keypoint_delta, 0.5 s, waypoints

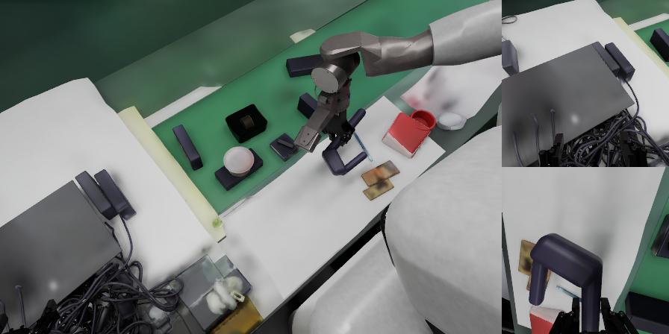R 237 718 462, 26 96 -6, -71 23 66, 26. L -377 579 22, -25 60 76, 96 3 28, 70. Camera 841, 0 89 46, 100 0 0

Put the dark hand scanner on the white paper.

R478538408473507501517495472
